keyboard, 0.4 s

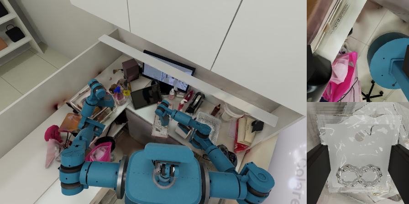R 100 1258 605, -2 100 3, 33 3 -94, 47. L -309 1057 607, 3 100 3, 99 -3 -11, 72. Camera 1288, 2 85 53, 100 -2 0

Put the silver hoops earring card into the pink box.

R> z10
